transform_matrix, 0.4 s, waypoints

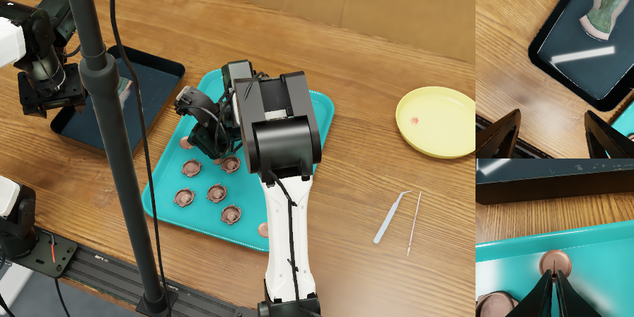R 326 63 24, 4 66 -75, 100 -9 -2, 2. L 216 268 147, 15 11 -98, 57 -82 0, 58. Camera -343 -303 999, 55 22 -81, 38 -93 0
right matrix: 0.082 0.996 0.044 0.326 0.746 -0.091 0.659 0.063 0.660 -0.021 -0.751 0.024; gripper: 0.002
left matrix: 0.806 0.572 0.154 0.216 0.562 -0.820 0.107 0.268 0.187 0.000 -0.982 0.147; gripper: 0.058

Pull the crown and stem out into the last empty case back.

right matrix: 0.082 0.996 0.044 0.328 0.746 -0.091 0.659 0.065 0.660 -0.021 -0.751 0.026; gripper: 0.027
left matrix: 0.806 0.572 0.153 0.216 0.562 -0.820 0.107 0.268 0.187 0.000 -0.982 0.147
